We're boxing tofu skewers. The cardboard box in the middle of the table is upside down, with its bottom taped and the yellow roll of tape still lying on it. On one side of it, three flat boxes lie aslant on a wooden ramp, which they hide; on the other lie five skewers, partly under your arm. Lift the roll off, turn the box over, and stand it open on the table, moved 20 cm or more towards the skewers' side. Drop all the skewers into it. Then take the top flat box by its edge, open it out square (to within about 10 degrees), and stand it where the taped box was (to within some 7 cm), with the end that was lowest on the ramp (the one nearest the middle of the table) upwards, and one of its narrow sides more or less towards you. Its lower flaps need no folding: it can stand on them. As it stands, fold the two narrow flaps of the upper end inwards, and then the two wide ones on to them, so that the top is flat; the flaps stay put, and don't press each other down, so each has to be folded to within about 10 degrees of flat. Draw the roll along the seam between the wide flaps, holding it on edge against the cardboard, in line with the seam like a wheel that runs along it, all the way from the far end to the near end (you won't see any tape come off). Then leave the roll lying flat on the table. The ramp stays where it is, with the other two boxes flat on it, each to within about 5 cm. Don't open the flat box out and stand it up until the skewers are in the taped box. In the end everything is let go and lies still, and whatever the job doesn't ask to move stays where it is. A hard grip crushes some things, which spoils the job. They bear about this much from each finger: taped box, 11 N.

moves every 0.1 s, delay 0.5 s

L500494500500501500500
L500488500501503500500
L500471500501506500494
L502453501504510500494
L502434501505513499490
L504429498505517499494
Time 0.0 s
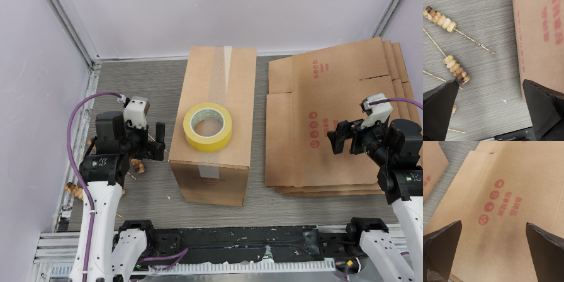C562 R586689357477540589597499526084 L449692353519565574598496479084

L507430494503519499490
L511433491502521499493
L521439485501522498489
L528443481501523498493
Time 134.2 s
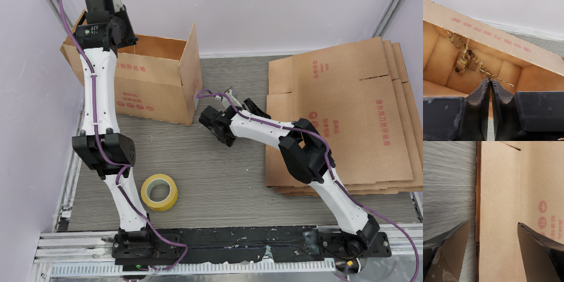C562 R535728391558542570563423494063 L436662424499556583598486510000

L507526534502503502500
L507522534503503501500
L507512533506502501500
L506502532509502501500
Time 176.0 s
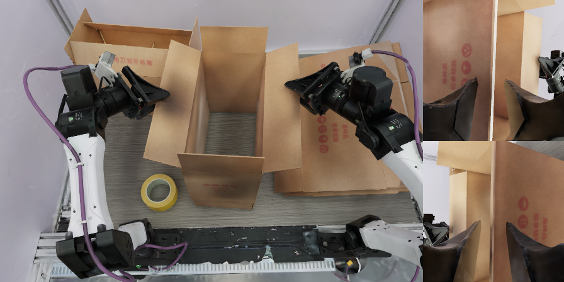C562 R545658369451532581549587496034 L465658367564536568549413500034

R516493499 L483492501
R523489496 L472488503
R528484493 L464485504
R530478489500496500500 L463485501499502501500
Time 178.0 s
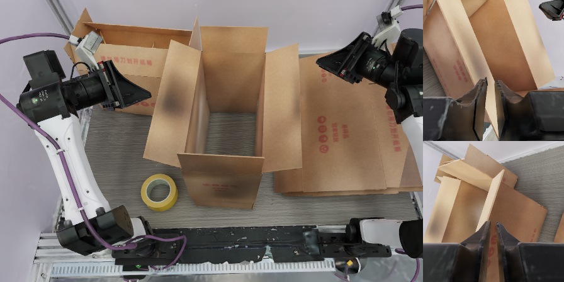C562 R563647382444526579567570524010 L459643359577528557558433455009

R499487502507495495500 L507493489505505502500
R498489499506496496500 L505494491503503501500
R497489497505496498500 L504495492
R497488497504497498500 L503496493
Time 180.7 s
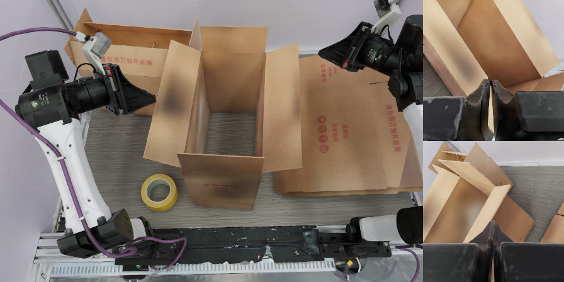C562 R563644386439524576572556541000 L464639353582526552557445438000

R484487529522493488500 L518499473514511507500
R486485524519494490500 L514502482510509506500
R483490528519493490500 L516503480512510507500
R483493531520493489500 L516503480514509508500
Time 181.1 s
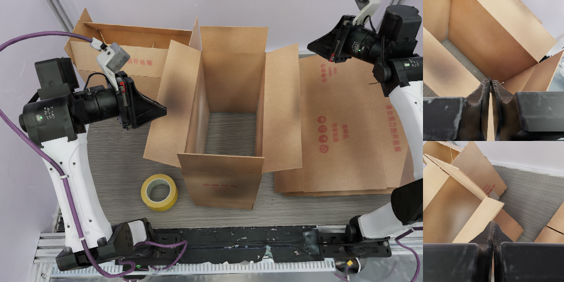C562 R558648397435524572574544552000 L472636342587526543550462422000

R485490524518494491500 L511505489511506507500
R481491525518493491500 L513504486512506507500
R479491524517493491500 L514503487513504506500
R482486519516494493500 L512506494509503505500
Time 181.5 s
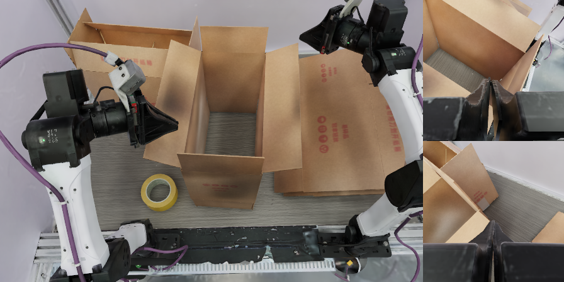C562 R555648405433522571574529561000 L479634331591524534539477411000

R478490516512495495500 L515506492506501504500
R475493512509496497500 L516505493503498503500
R478490509507497498500 L515507497500498502500
R475493509506498499500 L517508498499496501500
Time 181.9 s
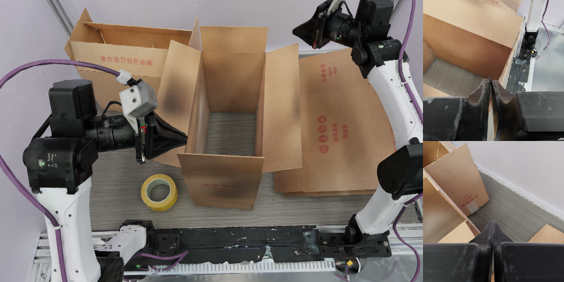C562 R551650413431520569572515568000 L485633321594524524527491404000

R474495511504499499500 L518508501500492501500
R469496510503499499500 L521515499500494501500
R464497509 L519518504500492500500
R463501503500499499500 L514523522500486499500
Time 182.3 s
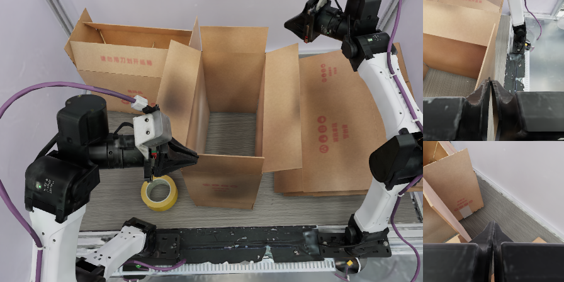C562 R546649418428518567569505573000 L490634310596525512512500401000

R464501500499499498500 L513525526501486498500
R473499492 L512518530501487498500
R482499484498501497500 L510510531502488497500
R493500473497501497500 L510499536502489498500
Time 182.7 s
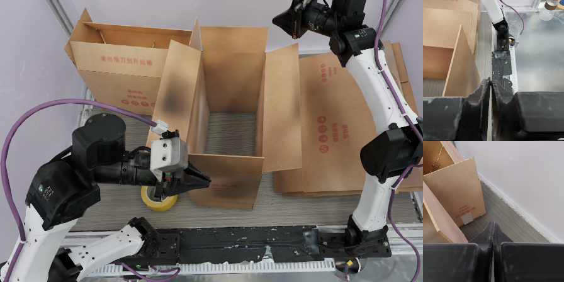C562 R539648421426516565566502575000 L495638301596527502502500400000

R500498465497501496500 L509498540502489499500
R502495456497500496500 L509499541501491500500
R500487452499499496500 L510498539502493501500
R497489453499499495500 L508498537503494501500
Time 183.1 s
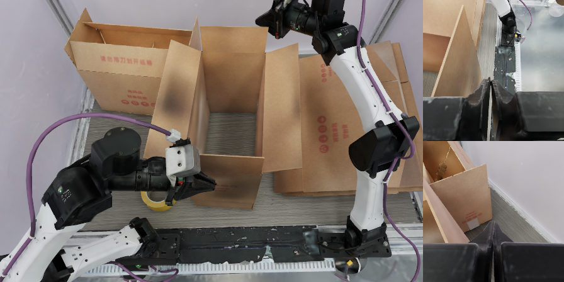C562 R527648421423517562563502578000 L498648303595530507508498400000

R495496455497498494500 L507498535504494501500
R494506459495498492500 L507503536504493502500
R494513461493498491500 L506505537504492503500
R495517466493499491500 L505508535504492504500
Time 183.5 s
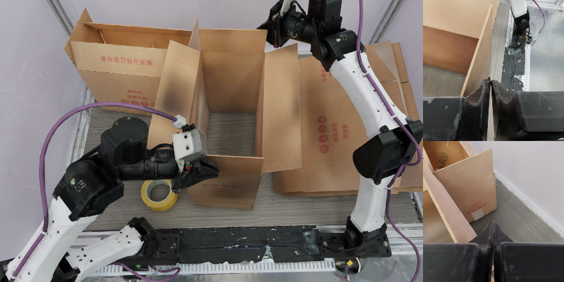C562 R527652416425524562564504576000 L499650311594531515516497401000

R495520469492499491500 L503512534504491504500
R496522474492499491500 L502515531504491504500
R497523477493499491500 L501520530504491505500
R498524479493500491500 L500524529504491506500
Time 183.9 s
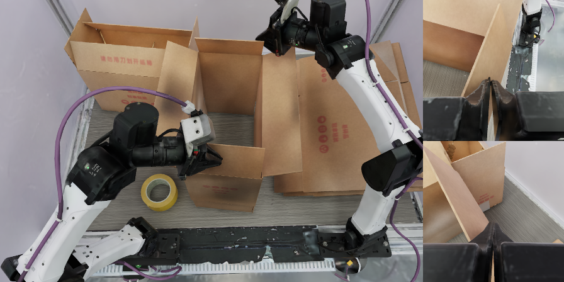C562 R526650404426529561564501577000 L501652319592536517520495402000

R498525480493500491500 L500528529503491507500
R499524481493500491500 L500528529502490507500
R500524481493500492500 L500528528501491507500
R500520484494500493500 L499521524502491505500
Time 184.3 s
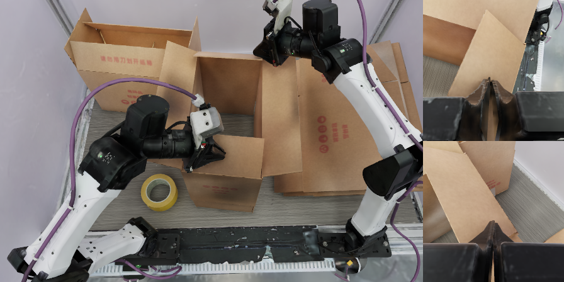C562 R524655398428538558563501578000 L503656324590539518522495403000

R501517486494500494500 L499515521502492504500
R501512488496500496500 L498513518502493504500
R501509490497500497500 L497513517501493504500
R501502491498500497500 L497508516501493504500
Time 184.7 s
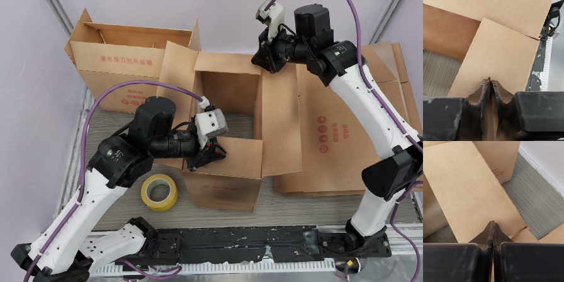C562 R523660395430545556562500578000 L503662327588543521525496403000

R501497491498500498500 L497503516501493504500
R502487491 L493494516501493503500
R502478491500500500500 L490484515501493502500
R503471491504500504500 L478476516502491499500
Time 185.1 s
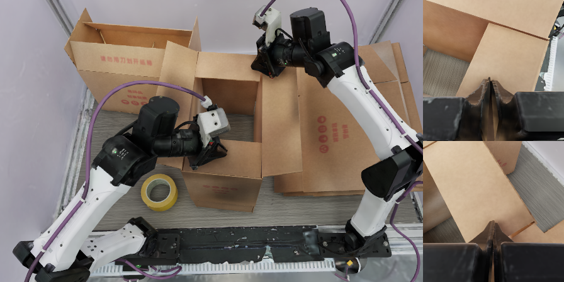C562 R523663394432549554562501578000 L504664329587544522526497403000

R503474491505501507500 L470469515504491495500
R503482491504500506500 L473475510503493495500
R504476490506500509500 L476478504503496494500
R504469492509500510500 L482479500503499494500
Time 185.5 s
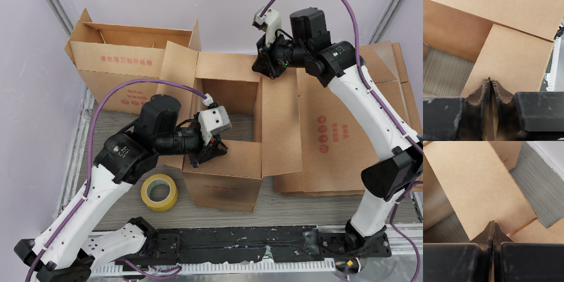C562 R524661392432551553562501578000 L504664331586545524528498404000

R503469493509500511500 L482479501503499494500
R502470494509500510500 L484479501504498494500
R501473496508500510500 L489481499504500495500
R501477497506500509500 L491484497503500496500
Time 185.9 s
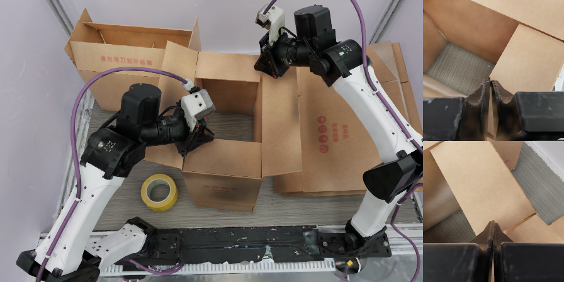C562 R525659390432551553562501578000 L496658337584543534538499408000

R502479498506500508500 L492485498503500497500
R502480499505500507500 L492485499503500497500
R503480498505501507500 L492486500503500497500
R504480498505501507500 L492486500503499497500
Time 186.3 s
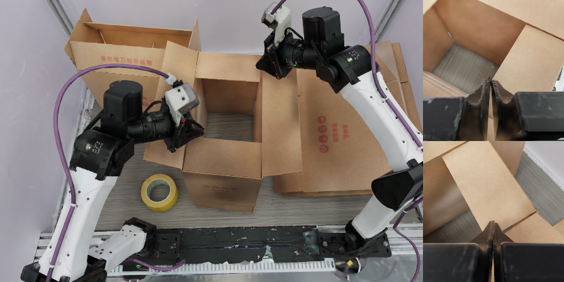C562 R525654387429544555562500579000 L490654339584538538542498409000

R504481497505501507500 L494488499503500497500
R504482498505500506500 L496490498
R503483499505500506500 L498492497
R502485500504500505500 L499492497
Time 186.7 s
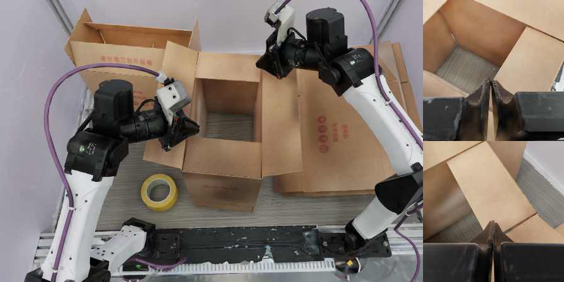C562 R525653387428541556562501579000 L488651339585535539543498410000

R502486500504500505500 L499493497
R502486499504500505500 L499493498
R502487499503500504500 L499494499
R501489499503500503500 L499495499
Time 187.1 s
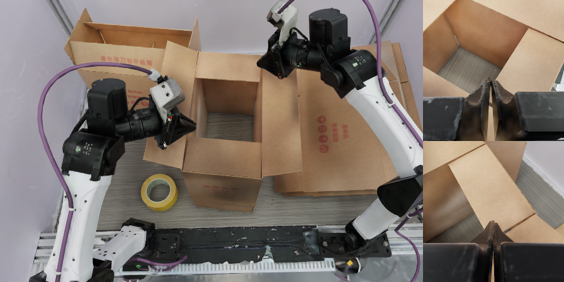C562 R526651386427539557562501578000 L486650340585533540543498410000

R500493500 L499497500
hold
R500502501
R500503501
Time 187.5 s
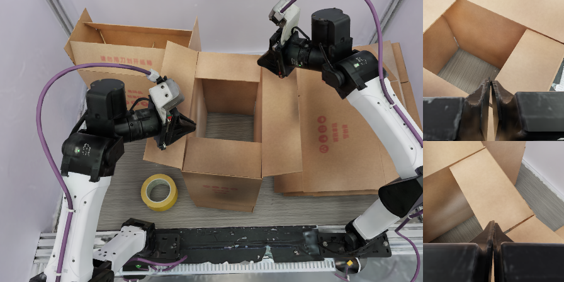C562 R526650386427536558562501578000 L486649339586532540542498409000

R500503501
R500503500
R500503500
R500503501
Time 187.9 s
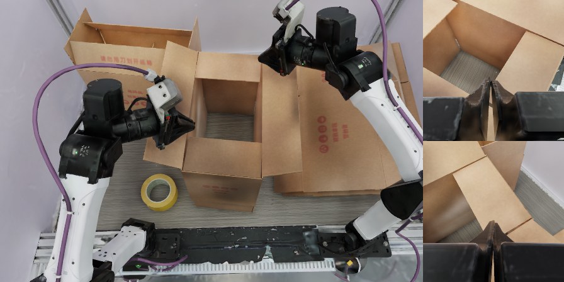C562 R526647386425532558562500579000 L486648339586531540543500410000

R500503500
R500503500
R500503500
R507502496499502500500 L492500505500498500500
R515501492500503501500 L485499509500496499500
R526498484502505502500 L473497514501494497500
R535489479505507504500 L467495516502494496500
R535481478507507506500 L467494514503495495500
R534478479508507506500 L469493512503497495500
R534482481507507506500 L470493511503498495500
R532489482505506505500 L470493511503498495500
